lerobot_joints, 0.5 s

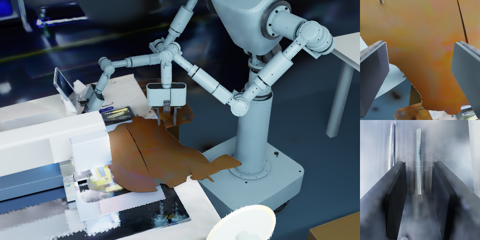R joints 148 -79 -86 -66 3 65 8, 744 -455 25, 51 -14 -85, -27 -96 0, 23. L joints -156 -107 140 -86 -21 121 -115, 588 63 249, 1 0 -100, 81 -58 1, 59. Base. Head -15 53. Camera 1475 1311 1367, -49 -64 -59, -79 61 0
{"right_j1.pos": 148.0, "right_j2.pos": -79.2, "right_j3.pos": -85.8, "right_j4.pos": -66.0, "right_j5.pos": 2.9, "right_j6.pos": 64.5, "right_j7.pos": 7.9, "right_grip.pos": 26, "left_j1.pos": -156.1, "left_j2.pos": -107.1, "left_j3.pos": 139.5, "left_j4.pos": -86.3, "left_j5.pos": -21.0, "left_j6.pos": 121.1, "left_j7.pos": -115.2, "left_grip.pos": 67, "forward.pos": 0.0, "left.pos": 0.0, "turn_left.pos": 0.0, "pan.pos": -14.8, "tilt.pos": 52.7}

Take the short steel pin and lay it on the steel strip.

{"right_j1.pos": 148.3, "right_j2.pos": -79.2, "right_j3.pos": -85.8, "right_j4.pos": -69.1, "right_j5.pos": 2.9, "right_j6.pos": 68.4, "right_j7.pos": 7.9, "right_grip.pos": 57, "left_j1.pos": -156.1, "left_j2.pos": -107.1, "left_j3.pos": 139.5, "left_j4.pos": -86.3, "left_j5.pos": -21.0, "left_j6.pos": 121.1, "left_j7.pos": -115.2, "left_grip.pos": 66, "forward.pos": 0.0, "left.pos": 0.0, "turn_left.pos": 0.0, "pan.pos": -14.8, "tilt.pos": 52.6}
